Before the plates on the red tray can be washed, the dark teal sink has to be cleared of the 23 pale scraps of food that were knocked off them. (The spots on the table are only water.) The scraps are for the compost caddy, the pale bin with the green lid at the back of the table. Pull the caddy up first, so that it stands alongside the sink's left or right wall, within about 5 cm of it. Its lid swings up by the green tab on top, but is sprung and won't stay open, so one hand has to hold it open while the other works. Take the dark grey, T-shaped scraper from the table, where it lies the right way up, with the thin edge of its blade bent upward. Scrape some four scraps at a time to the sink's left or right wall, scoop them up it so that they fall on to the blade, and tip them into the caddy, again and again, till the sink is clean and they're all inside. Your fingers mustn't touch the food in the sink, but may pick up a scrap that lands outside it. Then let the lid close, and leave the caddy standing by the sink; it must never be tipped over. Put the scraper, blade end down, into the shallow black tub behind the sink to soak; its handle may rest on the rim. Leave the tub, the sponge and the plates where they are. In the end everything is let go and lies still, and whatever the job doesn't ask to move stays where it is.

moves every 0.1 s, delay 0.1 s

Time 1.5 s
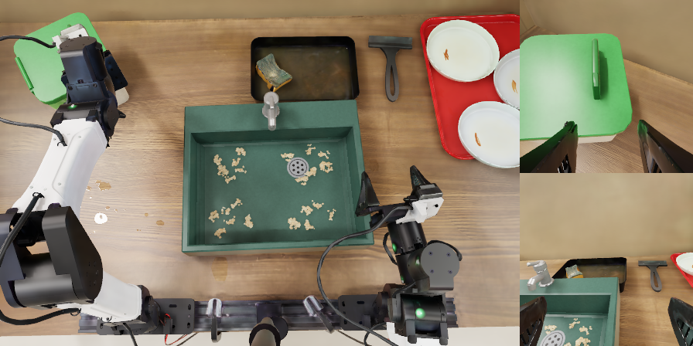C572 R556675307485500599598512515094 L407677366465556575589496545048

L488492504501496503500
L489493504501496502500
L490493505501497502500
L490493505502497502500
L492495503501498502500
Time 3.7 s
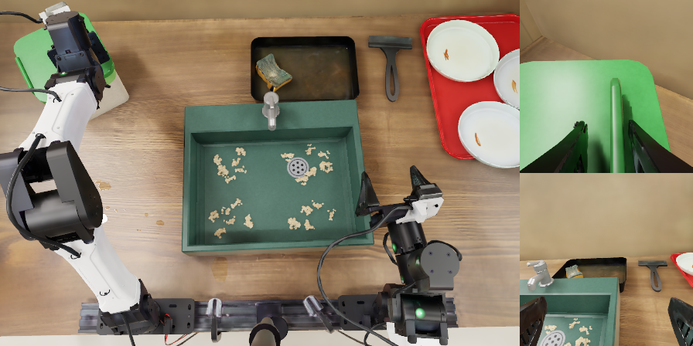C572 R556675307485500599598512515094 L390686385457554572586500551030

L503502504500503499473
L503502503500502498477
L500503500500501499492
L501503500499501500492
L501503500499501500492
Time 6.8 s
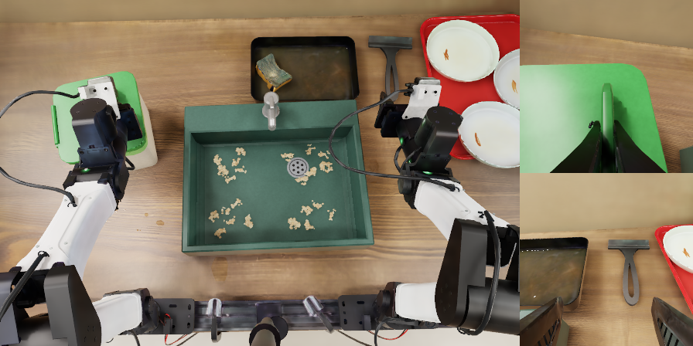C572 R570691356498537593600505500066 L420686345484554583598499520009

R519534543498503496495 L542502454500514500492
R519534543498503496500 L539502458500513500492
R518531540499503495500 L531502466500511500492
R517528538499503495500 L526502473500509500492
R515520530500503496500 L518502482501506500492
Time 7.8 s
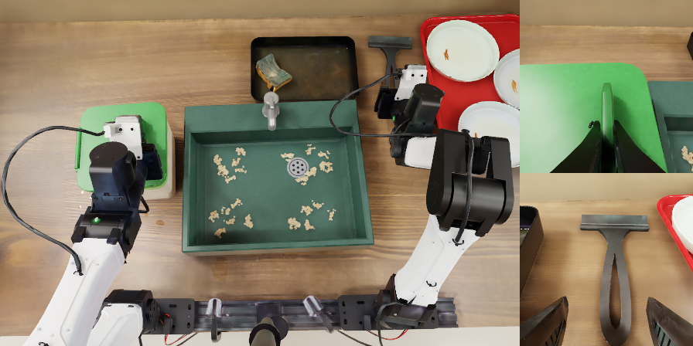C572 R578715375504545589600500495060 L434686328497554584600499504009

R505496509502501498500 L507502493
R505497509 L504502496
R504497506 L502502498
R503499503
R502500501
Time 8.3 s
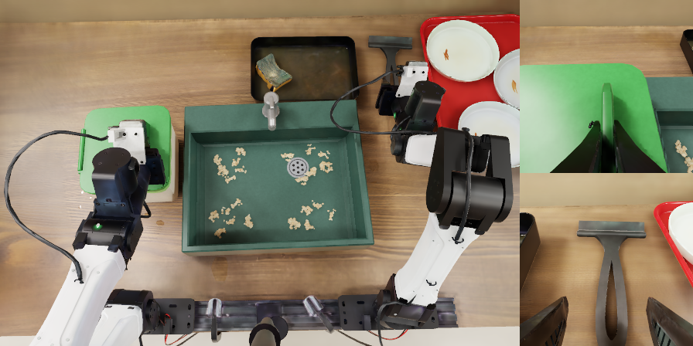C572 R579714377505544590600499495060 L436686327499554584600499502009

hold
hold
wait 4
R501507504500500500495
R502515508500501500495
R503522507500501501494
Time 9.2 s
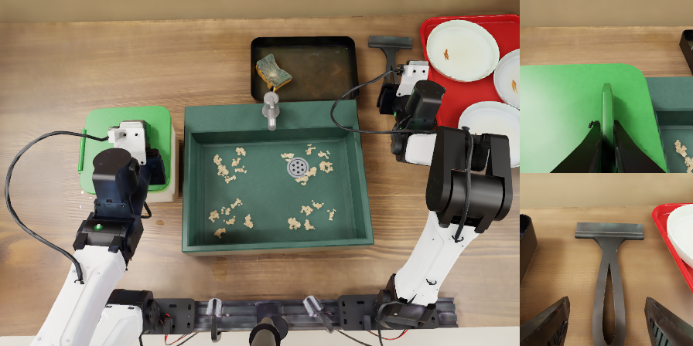C572 R580714379506543590600498494057 L436686327499553585600499502009

R502525504
R501522502499501501495
R500518501
R500510500
R500504499
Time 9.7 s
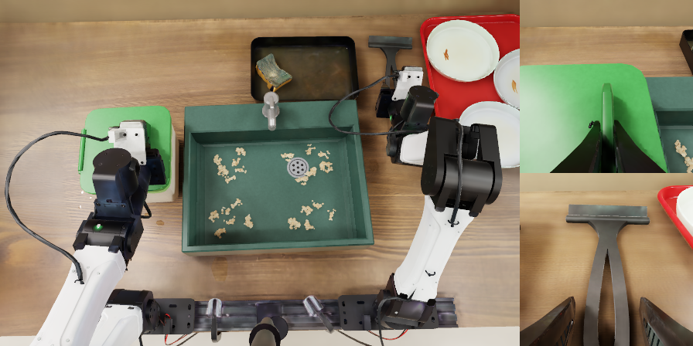C572 R580723380506543590600498494049 L436686327499553585600499502009

R499502499
R499502499
R499502499
R499502499
R499502499
R499502499
R500502499
R500502499
R500502499
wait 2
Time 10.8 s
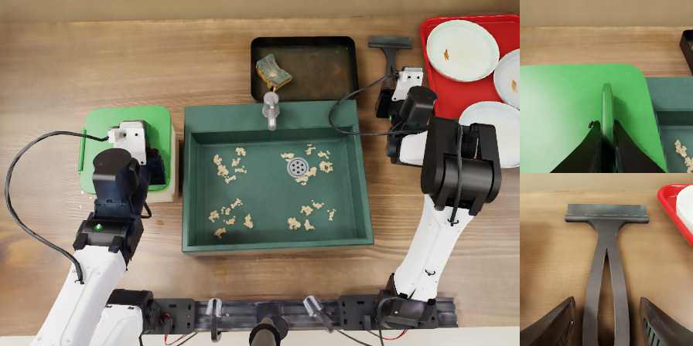C572 R580723380507543590600498493049 L436686327499553585600499502009

R500502499499500500460
R500502500499500500460
R500502499499500500469
R500501500500500500469
R500501500500500500469
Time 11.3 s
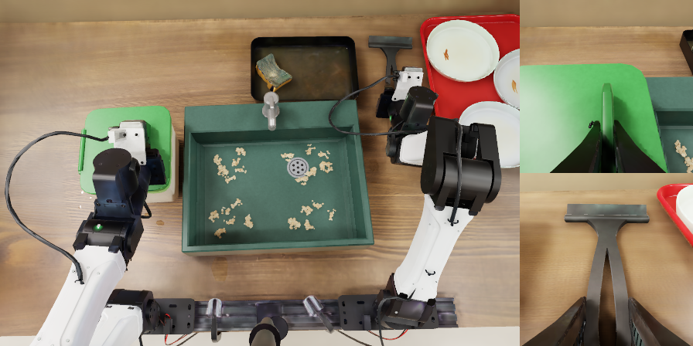C572 R580723380507543590600499493032 L436686327499553585600499502009

hold
R500494501501500499490 L500499500499500499492
R500487502503500499490 L500498500499500498492
R501475504505500499490 L499494500500500494492
R501463506507500498490 L499490500500500491492
R501442505506500499490 L498483501501501486492
R501422504505500499490 L498477502502501481492
R500401495504497498490 L496470503503500475492
R499391486504494498490 L495466504503498471492
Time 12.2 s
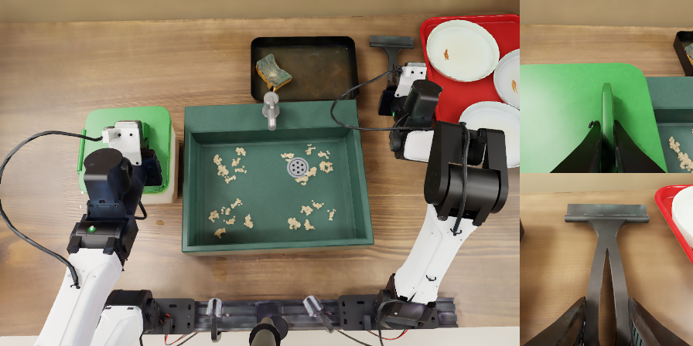C572 R580717378507549587600499493032 L435684326505554584600493499009

R498406464504486496490 L492463504503498467492
R496427446504478495490 L490460504503497465492
R491455429500472494490 L487459503503497463492
R483474422496467494490 L484459503503496462492
R478475425498464494490 L480460503503496460492
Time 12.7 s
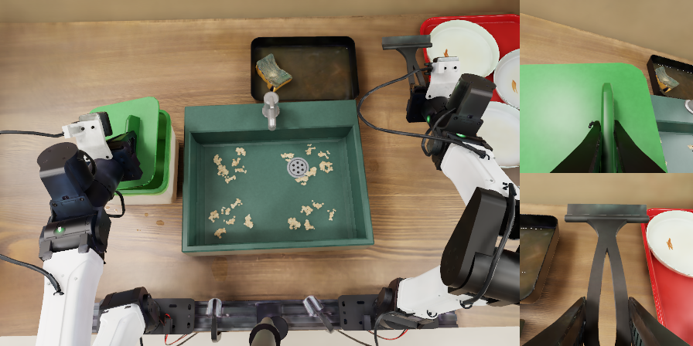C572 R583693358495557582600498507032 L433674326521549585593462498009

R476470429501462494490 L478462502503497460492
R475468434503461494490 L477465501502498460492
R474469436504461493490 L477468500502499461492
R475466443507461492490 L476471499501500462492
R479460450511461491490 L474475499501500463492
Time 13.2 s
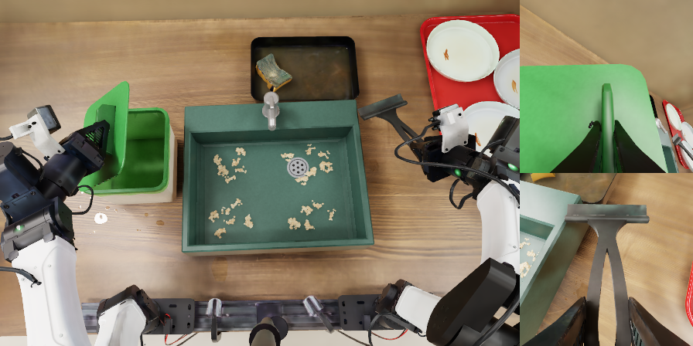C572 R578691324465572560590508542032 L425664326536533587570429499009

R481460455513461490490 L475478499500500465492
R482465456512461489490 L476481499500500467492
R483468466510457481490 L478484499499501469492
R485470473507453474490 L479487499498501471492
R486475488504451465490 L482489498498501475492
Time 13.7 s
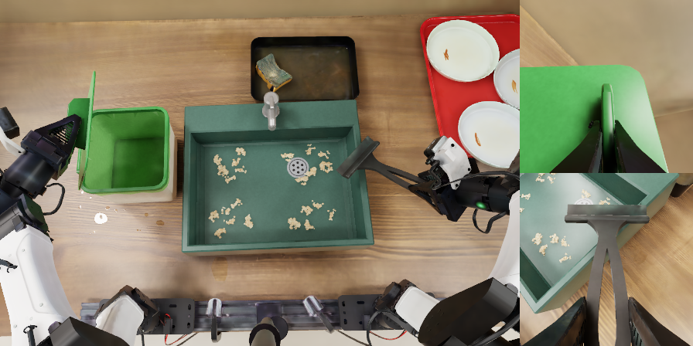C572 R571681302447578534563510577032 L416658326544516588543410496009

R485481496499451460490 L485491498498501477491
R481489501496456458490 L489493499497501481491
R479496501493462457490 L492496498496501484491
R479505499494476457490 L494497497496500487491
R482509499497489458490 L496497497496500488491
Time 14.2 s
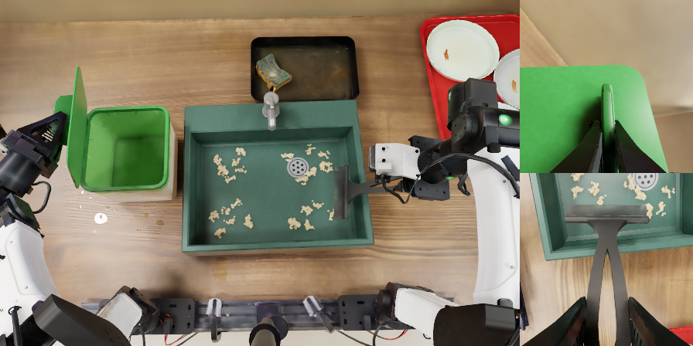C572 R558675302479598502502498600032 L412657327547509588529404494010

R489509499501499465490 L497497497496500489491
R494509501504505471490 L497497497496501489491
R501505501505507482490 L497497497496501489491
R504502500504506490490 L498497498497501490491
R505501499503504495490 L499497498498501492492
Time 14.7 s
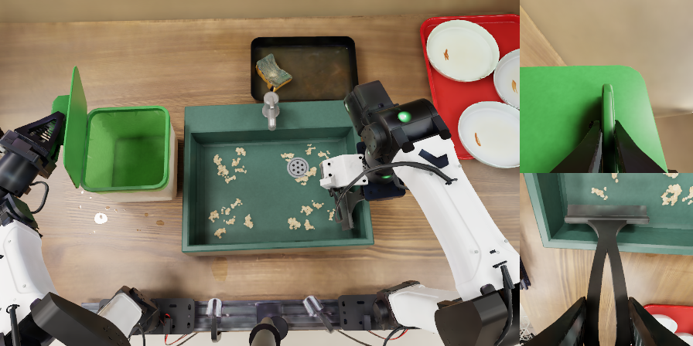C572 R551678302516599500493501600032 L411656327546508588525403495009

R502501498501502498490 L501498498498501494492
R500502497 L503498498498501495492
R499502496 L503498499499502497492
R499502496 L503498500
R499500498 L502498500
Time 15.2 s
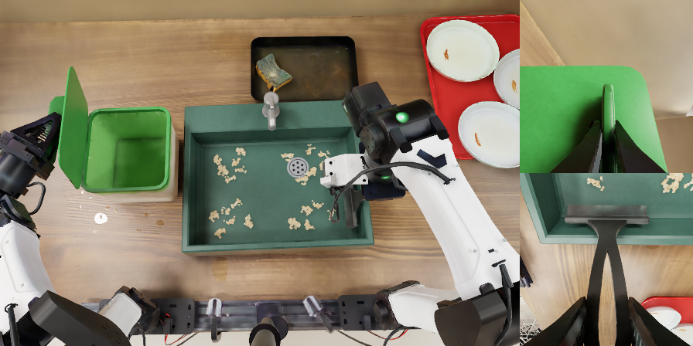C572 R553678302520598500496500600032 L410656326546507588521402497009

L501498500
R499498499 L501498500
R499498499 L501498501
R499498499 L500498501
L500498501
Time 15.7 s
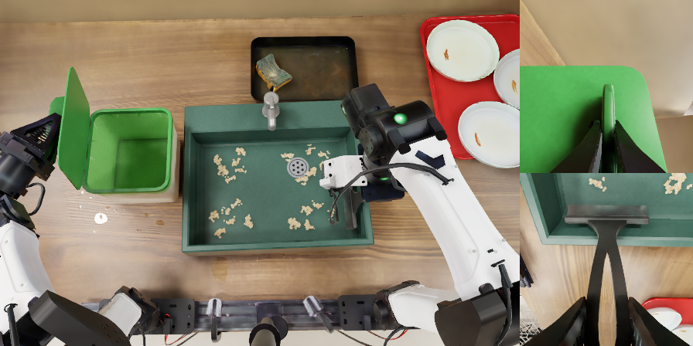C572 R552678301520598500496501600032 L410656326547507588520402497009

hold
hold
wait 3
R499505499
R499510498501500500490
R499514494
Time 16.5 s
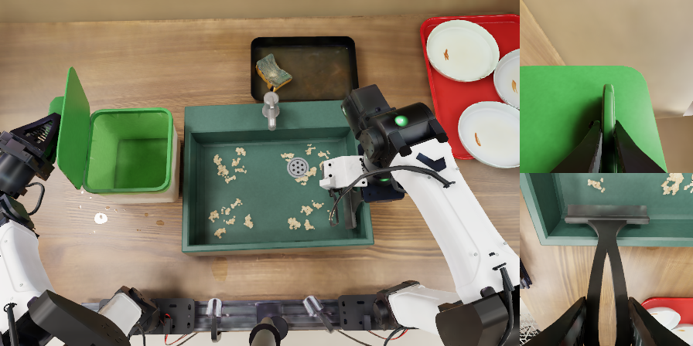C572 R552679301519598502496499600032 L410656326547507588519402498009

R499516492
R499515490
R500514490
R500509493
R500504497
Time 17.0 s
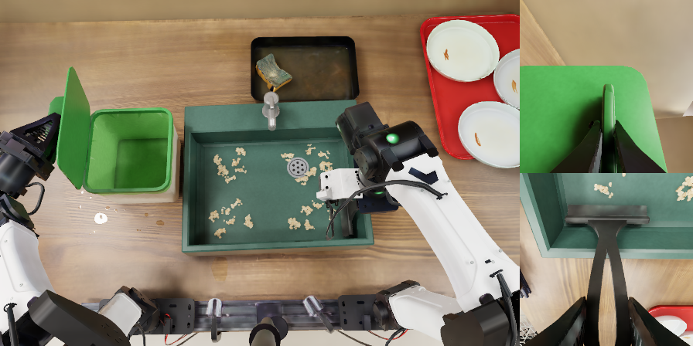C572 R552685298519598502495499600032 L410656326547507588519402498009

R495501499
R491501499500501499490
R482501499
R474501499499503501490
R466502500498504502490
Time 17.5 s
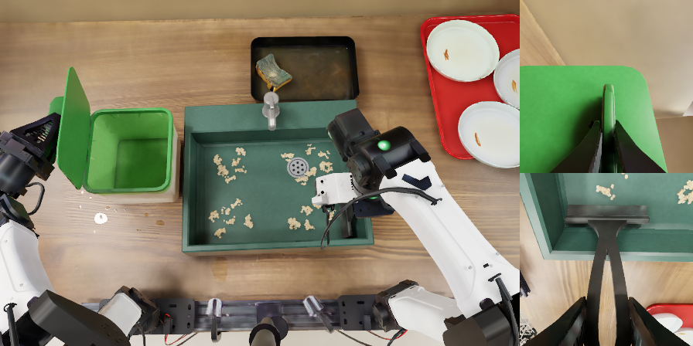C572 R549685297522597505493497600032 L410656326547507588519402498009

R463502501498505503490
R461502501498505503490
R460502500498505503490
R464502500497504503490
R468502501497504503490
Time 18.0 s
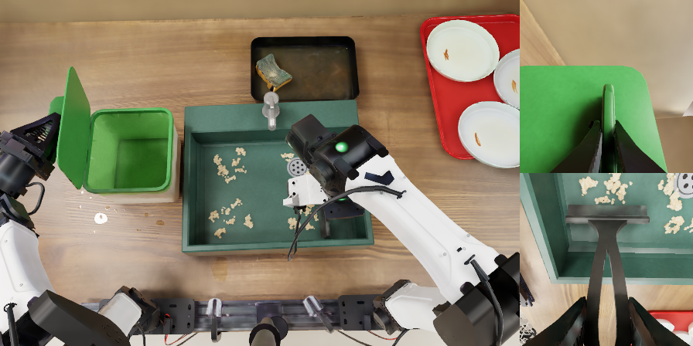C572 R537685297523597505492496600032 L410656326547507588519402498009

R484495500497502504490
R497488498496501506490
R512481510498500506490
R522474522500499507490
R527476536502497506490
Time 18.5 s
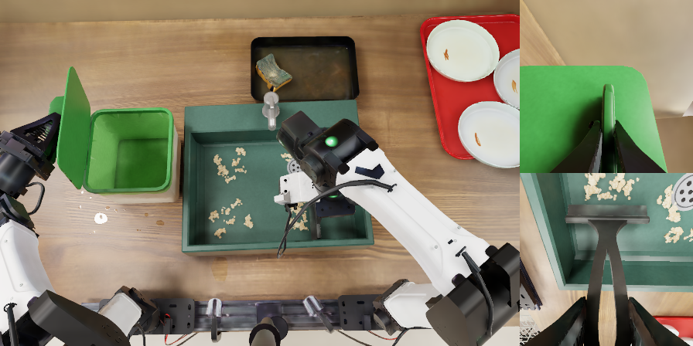C572 R535683298520598502496499600032 L410656326547507588519402498009

R528481542501495503490
R528487544499495501490
R529493546497495500490
R529498547497495499490
R527500549499496499490
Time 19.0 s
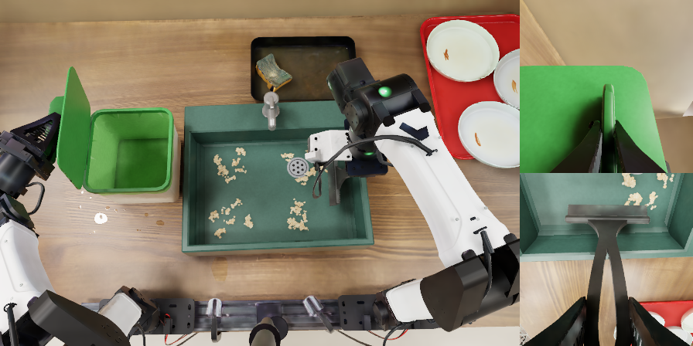C572 R547677315516599504498496600032 L410656326547507588519402498009

R518508536499496499490
R511516523498496499490
R506513512498497499490
R504509506497497499490
R504507503496498499490
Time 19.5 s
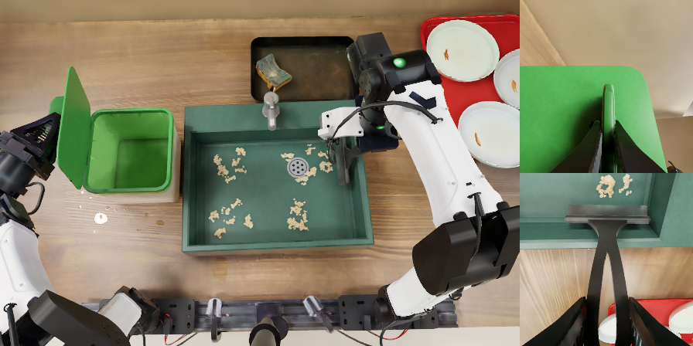C572 R551679325515599505496495600032 L410656326547507588519402498009

R504507503496499499490
R504507503497499499490
R504506503
R504503503
R503502502
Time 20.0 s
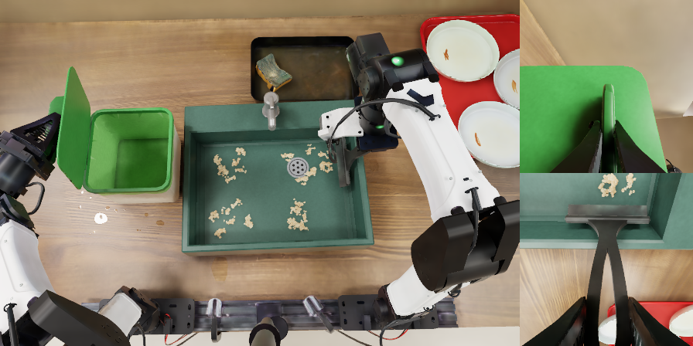C572 R552680325516599503495498600032 L410656326547507588519402498009

R501500502
R500498502
R500498502
R500498502
hold
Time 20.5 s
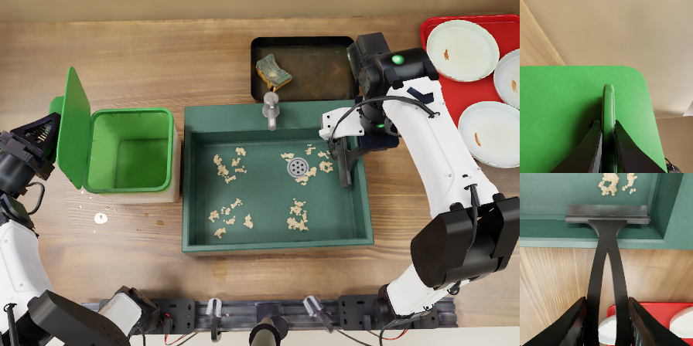C572 R552681326516599502494498600032 L410656326547507588519402498009

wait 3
R499505502
R497511505
R497516504499501500490
R497520500
R498516496497501499490
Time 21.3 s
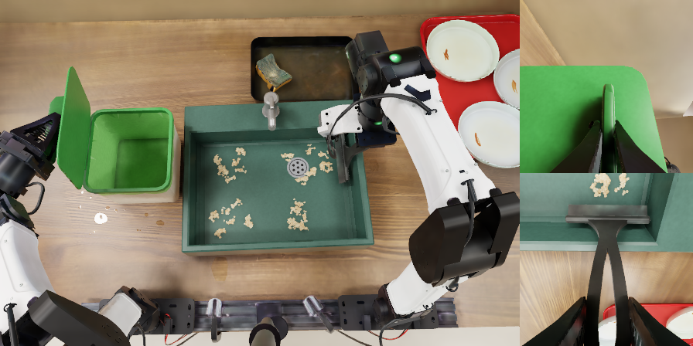C572 R552683328516599504494497600032 L410656326547507588519402498009

R499513493497501499490
R495509494497502499490
R490508493498502500490
R481507493498502500490
R473505493
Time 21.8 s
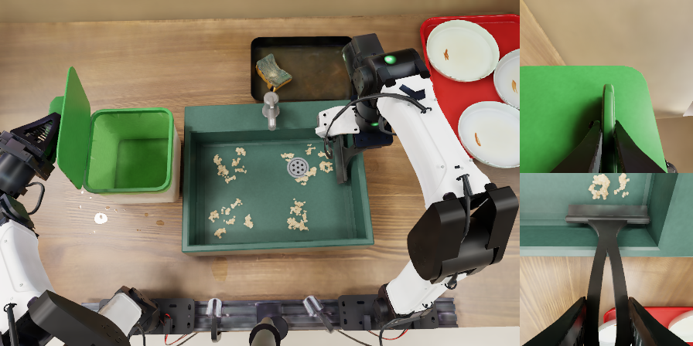C572 R551685328516599503495498600032 L410656326547507588519402498009

R467505494
R465502496
R464501496500503500490
R463501496500503500490
R467501497500503501490
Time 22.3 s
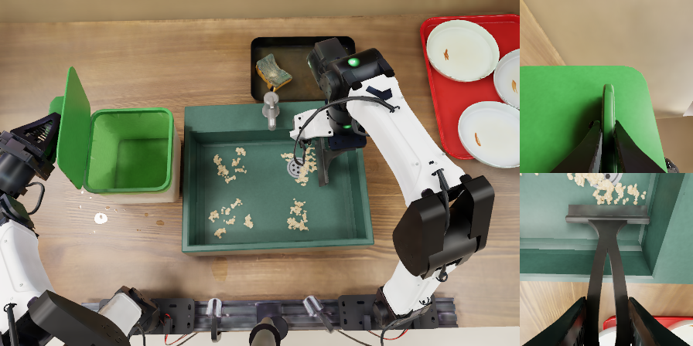C572 R539686327518598503494499600032 L410656326547507588519402498009

R471501497
R486495496499502503490
R498489494498500504490
R501485493499500512490
R498482492501500519490
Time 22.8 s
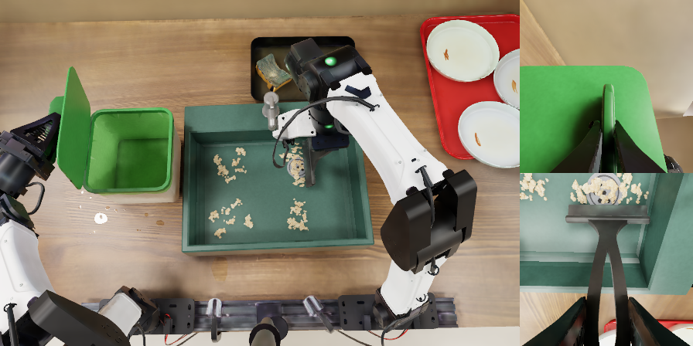C572 R533685327517598501494500600032 L410656326547507588519402498009

R490485486502499524490
R481491478502498526490
R475500472499497527490
R472506470497497527490
R473509470497497526490
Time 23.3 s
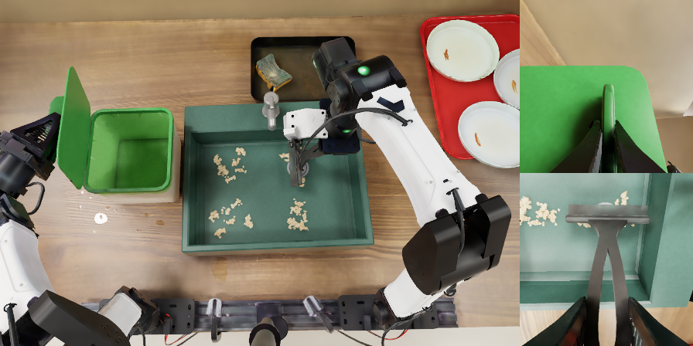C572 R530683324492600505496495600032 L410656326547507588519402498009

R473510471497498526490
R480513474496498519490
R487516478495499512490
R492510483496499508490
R495503487498499506490
